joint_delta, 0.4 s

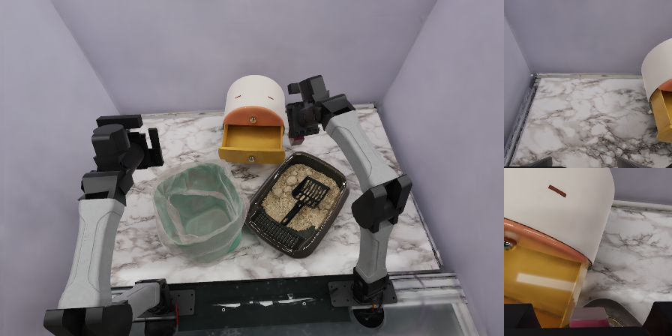R joints 19 116 124 -61 -1 9, 452 -137 217, 56 22 -80, 21 -97 -12, 35. L joints 0 70 78 -38 0 0, 352 308 293, 87 1 -49, 1 -100 0, 73. Camera -115 25 925, 54 -1 -84, -5 -100 -1

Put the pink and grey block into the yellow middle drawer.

R580547552552588614488
